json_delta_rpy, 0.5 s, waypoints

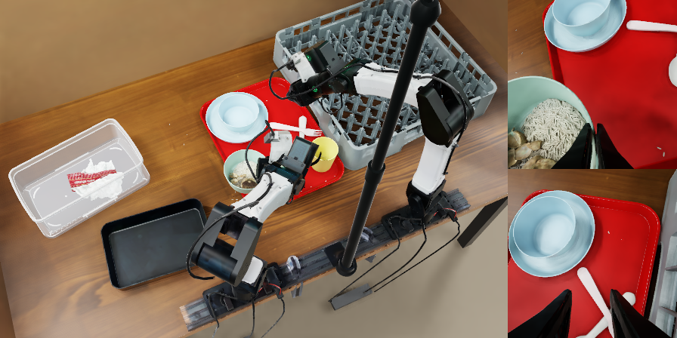R 415 -79 156, 56 31 -77, 30 -94 -16, 28. L 248 76 135, 72 -3 -70, -27 -94 -23, 6. Camera -374 388 1282, 47 -20 -86, -41 -91 0

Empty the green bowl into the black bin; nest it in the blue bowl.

{"right": {"position": {"x": -43.6, "y": 0.4, "z": 16.7}, "rotation": {"roll": -2.0, "pitch": -5.5, "yaw": 1.3}}, "left": {"position": {"x": 0.0, "y": 43.7, "z": 22.2}, "rotation": {"roll": -10.1, "pitch": 1.0, "yaw": 9.4}, "grip": 0.00}}
